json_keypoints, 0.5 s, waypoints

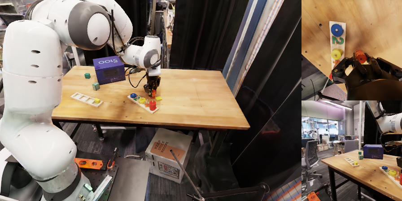R 575 -211 26, 0 0 -100, 90 -44 0, 36. Camera -203 -360 603, 77 16 -62, 20 -98 0
{"arm": {"points": [575.6, -210.4, 145.7, 550.2, -198.3, 25.7, 600.7, -222.8, 25.7]}}

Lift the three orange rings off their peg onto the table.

{"arm": {"points": [576.4, -210.6, 140.7, 567.3, -206.4, 20.7, 585.3, -215.1, 20.7]}}
